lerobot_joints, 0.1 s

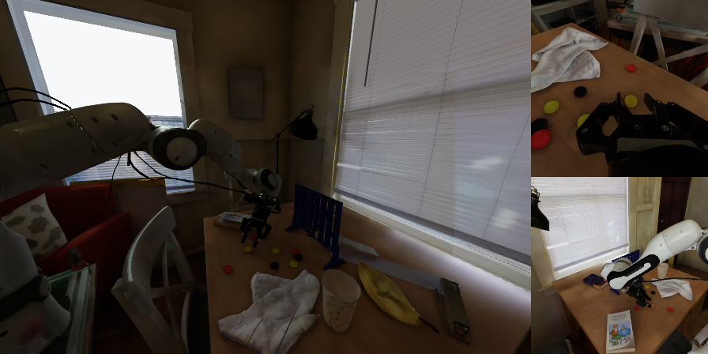R joints -3 66 5 -60 -18 78 -12, 543 -66 34, -74 -23 -64, -30 95 1, 56. Camera 196 -511 453, 69 69 -24, 71 -71 0
{"j1.pos": -3.1, "j2.pos": 66.3, "j3.pos": 5.0, "j4.pos": -59.6, "j5.pos": -17.8, "j6.pos": 77.8, "j7.pos": -12.0, "grip.pos": 63}

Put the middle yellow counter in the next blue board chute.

{"j1.pos": -3.2, "j2.pos": 67.0, "j3.pos": 5.1, "j4.pos": -59.9, "j5.pos": -17.7, "j6.pos": 78.8, "j7.pos": -11.6, "grip.pos": 64}
